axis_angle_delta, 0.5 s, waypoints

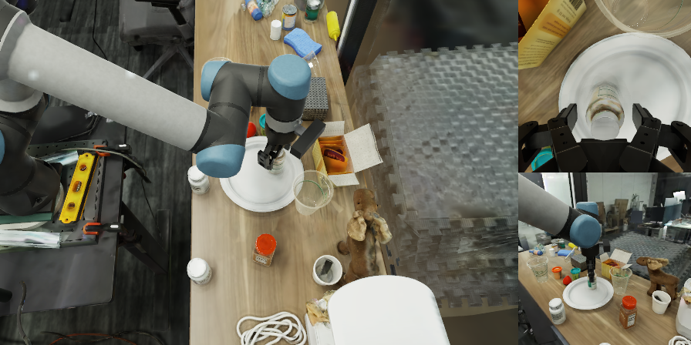R 632 15 72, -1 0 -100, -68 -74 1, 64. Camera 535 -404 827, 6 44 -89, 100 -7 3

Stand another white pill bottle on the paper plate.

position: 0.0 0.0 6.5; rotation: -0.18 -0.96 -0.21 0.1; gripper: 6.4
